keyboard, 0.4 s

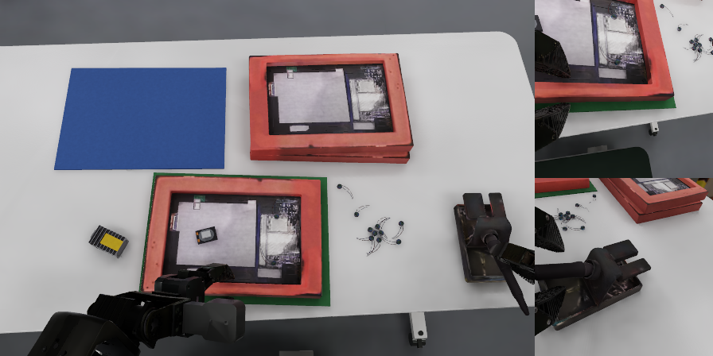R 404 787 192, -42 77 48, 75 59 -30, 42. L -52 828 145, 45 84 30, -2 35 -94, 31. Camera 859, 2 92 39, 100 -2 0

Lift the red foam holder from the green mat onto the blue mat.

R> d6 r7 w6 L> r11 w1 x31
